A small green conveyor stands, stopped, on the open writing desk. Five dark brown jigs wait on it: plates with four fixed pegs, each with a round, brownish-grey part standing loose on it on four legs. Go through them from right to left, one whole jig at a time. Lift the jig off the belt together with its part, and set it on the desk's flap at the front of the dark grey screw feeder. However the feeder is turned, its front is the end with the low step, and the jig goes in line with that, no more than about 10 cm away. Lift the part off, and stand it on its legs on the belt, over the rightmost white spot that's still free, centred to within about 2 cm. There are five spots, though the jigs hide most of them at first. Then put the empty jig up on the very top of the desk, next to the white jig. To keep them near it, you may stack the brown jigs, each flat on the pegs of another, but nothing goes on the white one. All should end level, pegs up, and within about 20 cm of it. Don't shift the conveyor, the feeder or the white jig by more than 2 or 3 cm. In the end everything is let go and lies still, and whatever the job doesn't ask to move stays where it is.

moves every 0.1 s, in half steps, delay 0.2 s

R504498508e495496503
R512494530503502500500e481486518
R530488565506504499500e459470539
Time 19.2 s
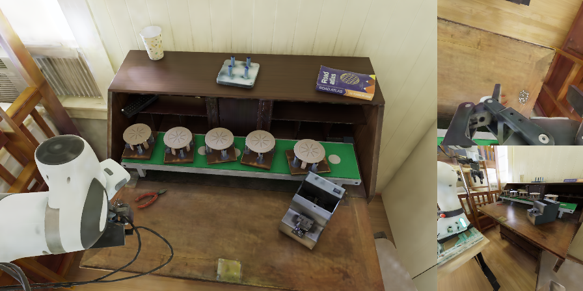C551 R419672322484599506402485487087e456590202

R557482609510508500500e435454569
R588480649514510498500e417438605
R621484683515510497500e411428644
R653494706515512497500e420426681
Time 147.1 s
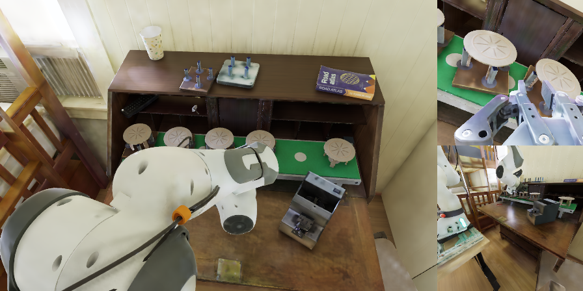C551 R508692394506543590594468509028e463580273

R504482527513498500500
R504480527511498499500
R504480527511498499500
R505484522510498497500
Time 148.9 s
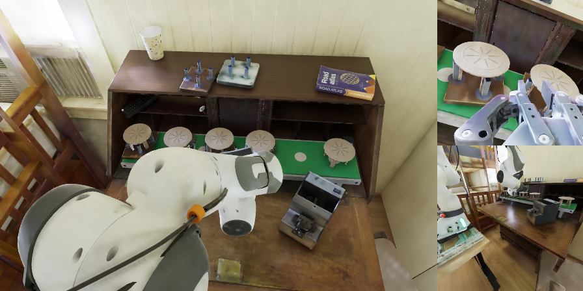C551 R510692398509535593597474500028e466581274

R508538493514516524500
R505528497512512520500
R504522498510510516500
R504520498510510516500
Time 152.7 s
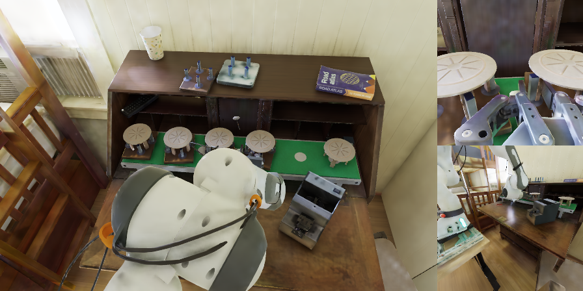C551 R515706412518522596598503481028e484595288

R511520512492502497500
R511520509492502497500
R511520509492502497500
R508518509495500496500
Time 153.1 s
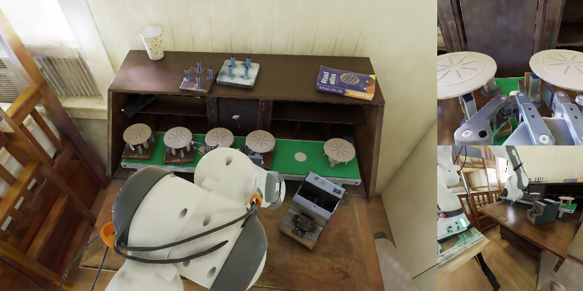C551 R515706413518522596598502481028e484595288

R507512508
R503508505
R502504501
hold
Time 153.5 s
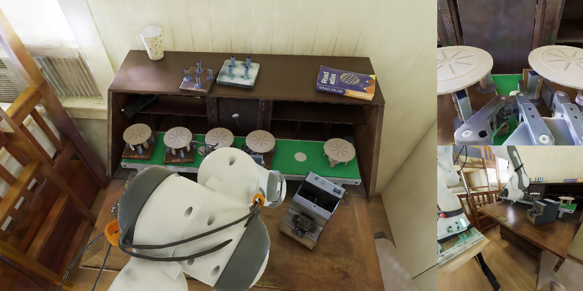C551 R517708414519524595598500481028e485596289

hold
R503496500
R503496500
R503496500
R503496500
R503496500
R503496500
R503496500
R503496500500498500471
R503496500500498500471
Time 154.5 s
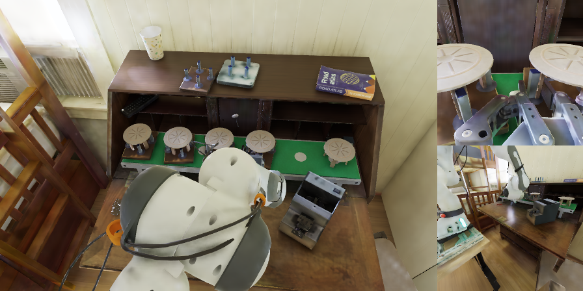C551 R516709414519524595598500481028e486597289

R501496498500496500475
R502498497500496503482
R502498497500494503482
R502498497500494503482
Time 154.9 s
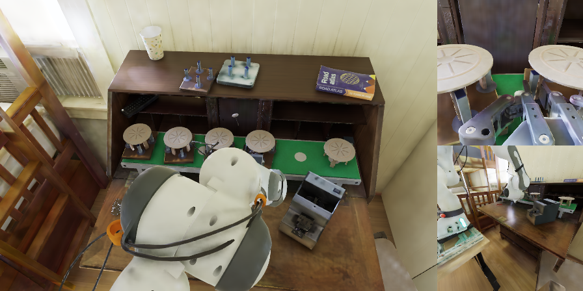C551 R517708414518525595598499482017e486597289

R502486497
R501474498
R502456497
R501438496
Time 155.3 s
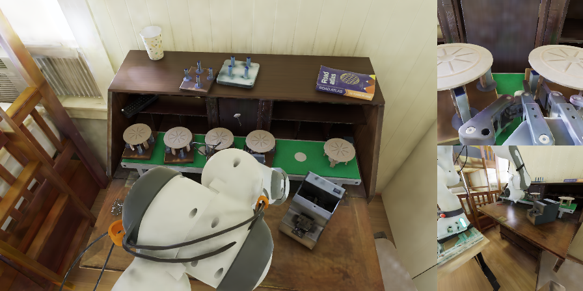C551 R517708414515525596599499485017e486597289

R501438496
R501440496
R496444499505500497490
R490446503507498495490
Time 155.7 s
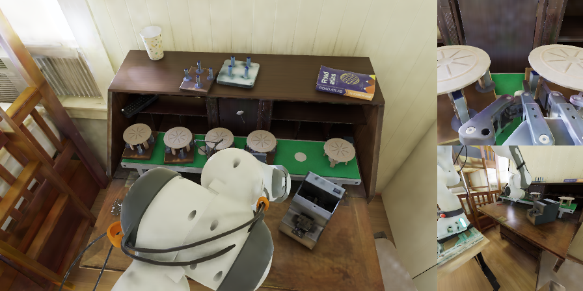C551 R518708413515527595599501484017e486596288

R488446503508498496490
R488446503508498496490
R488446503507498495490
R489452501507498495490
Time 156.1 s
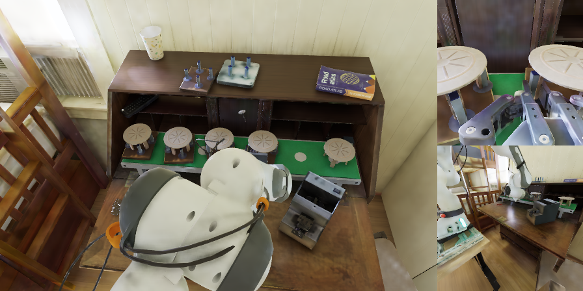C551 R518707413515528595599502484017e486596287

R491464498505498497490
R494478498
R498492499
hold
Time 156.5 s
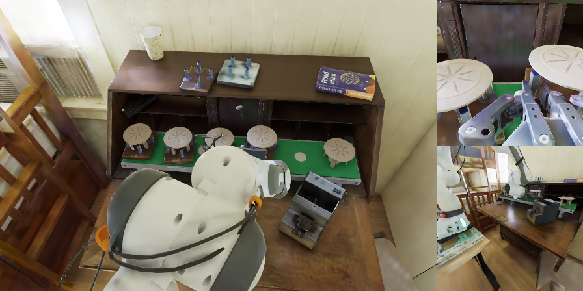C551 R517701413515526595599500485017e483593286

R502506504
R505506504
R506506505
R506506505
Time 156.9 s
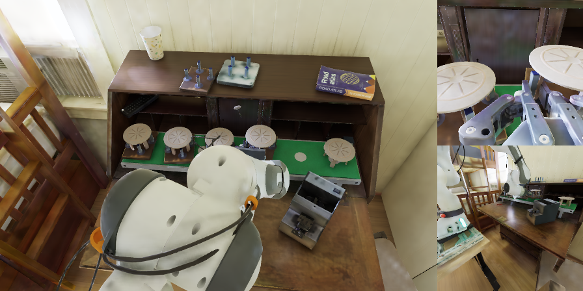C551 R516700413514525596599500485017e482592285

R505506507
R502506507
R499506507
R499506507
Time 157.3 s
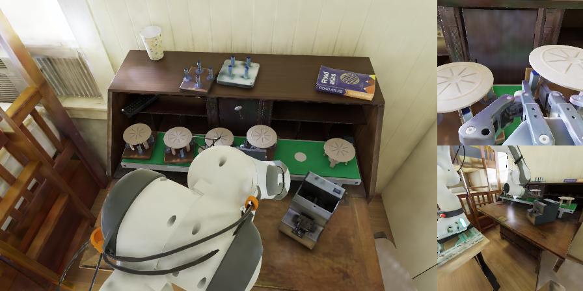C551 R517700412515524596599500485017e482592285

R501504508
R502502507
R505500507
R505500504
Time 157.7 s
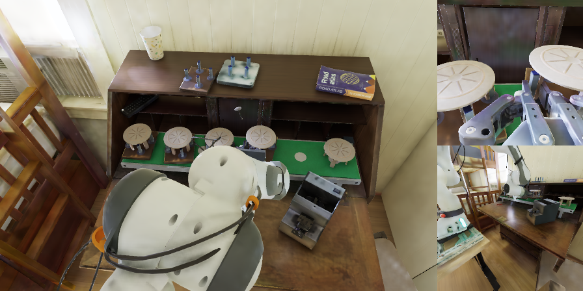C551 R516701413514525596599501485017e482592285

hold
hold
hold
hold
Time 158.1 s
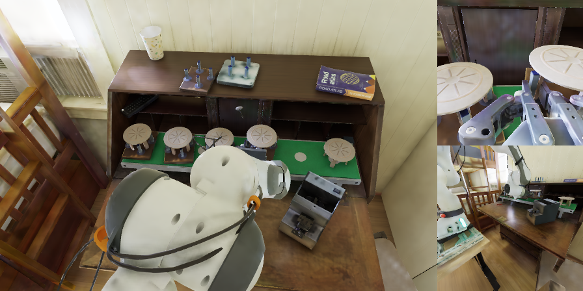C551 R517701414515524596599501485017e483593286

R492496471498496499490
R485490445498492499490
R481490418498490499490
R478484396500490500490
R475478383502490501490
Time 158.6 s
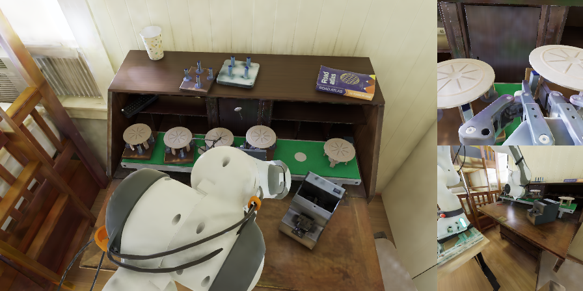C551 R516702412512525596599499488017e483592285

R472476378502490501490
R469476375503490500490
R469476375503490500490
R469476378504490501490
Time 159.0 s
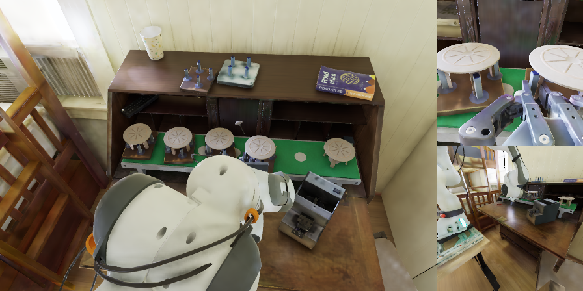C551 R514703400506526596600499494017e480589280

R470478380503490502490
R472478381503490502490
R474480382503490502490
R477480385504490501490
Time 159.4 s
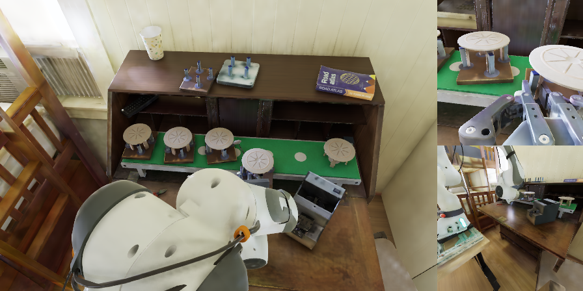C551 R511704385500526597600498501017e477584274

R478480386504490501490
R480480387504492501490
R480480387504492501490
R481482388506492502490
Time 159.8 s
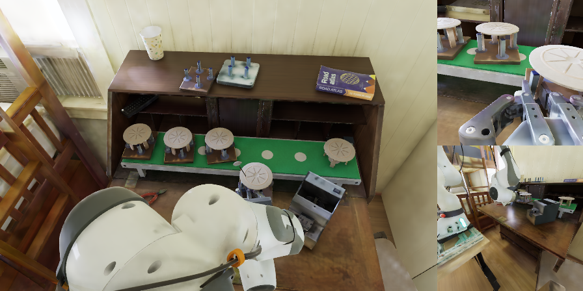C551 R509705371493526596600498508017e474582269

R483482389506492502490
R486484392506494502490
R488486393506494502490
R490488397506496502490
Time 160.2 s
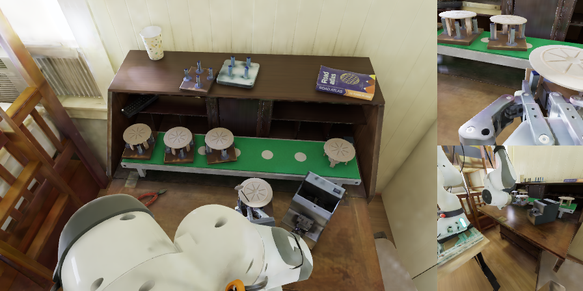C551 R508707356487527595599498514017e474581265

R491488399507496501490
R493492400508496499490
R496494402508496499490
R499500405508496499490
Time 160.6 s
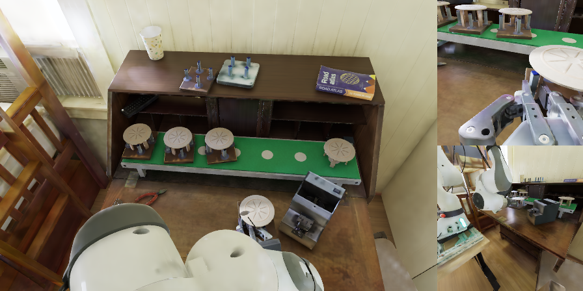C551 R508709341483528594598499519017e475581261

R504506408510496500490
R512514415513498500490
R519520421513500500490
R533528432513502500490
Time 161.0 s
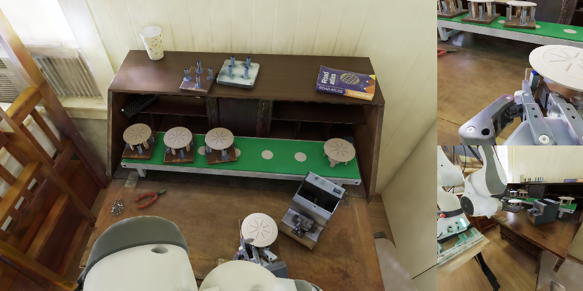C551 R509712327479529593597498523017e478581256

R543532440513502500490
R554538458514502501490
R558542472514502501490
R543530488514502501490
